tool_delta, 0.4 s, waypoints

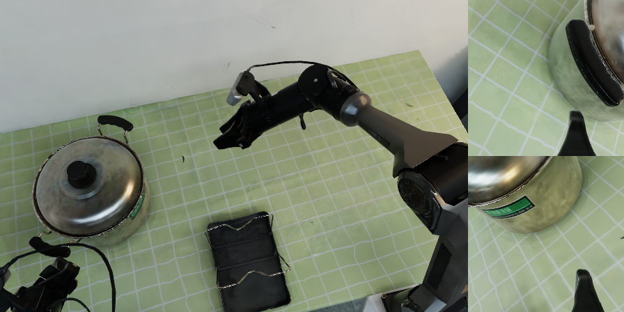R -21 662 381, -78 62 -9, 23 41 88, 39. L -304 648 106, -23 70 67, 68 -37 63, 43. Camera 831, 0 89 45, 100 0 0

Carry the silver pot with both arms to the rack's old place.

R603499595507531548501 L530499513508472455499
